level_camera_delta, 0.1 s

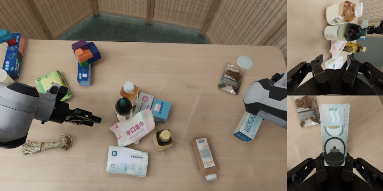R 447 770 253, 0 100 2, 83 1 -56, 46. L -160 790 217, 84 53 -12, 53 -85 -7, 68. Camera 895, 3 92 38, 100 -3 0

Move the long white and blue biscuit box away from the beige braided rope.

R531564515497500500499 L533524495500501500499
